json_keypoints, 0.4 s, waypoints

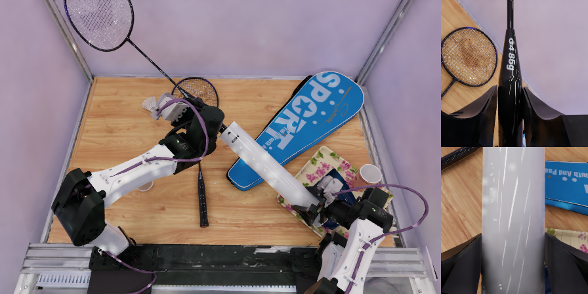R 151 -226 143, 60 75 -28, 79 -61 4, 64. L 388 93 287, 92 35 -16, 35 -61 71, 25. Camera -162 14 982, 50 0 -86, 1 -100 1
{"right": {"points": [79.7, -316.7, 177.0, 118.1, -200.8, 141.6, 184.6, -252.2, 145.3]}, "left": {"points": [277.4, 51.3, 305.7, 396.3, 79.0, 302.9, 380.4, 106.8, 270.6]}}

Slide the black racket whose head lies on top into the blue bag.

{"right": {"points": [79.4, -317.2, 176.0, 125.1, -207.8, 139.3, 175.2, -246.4, 141.0]}, "left": {"points": [276.2, 49.0, 317.7, 390.4, 85.1, 305.6, 383.3, 97.3, 291.4]}}
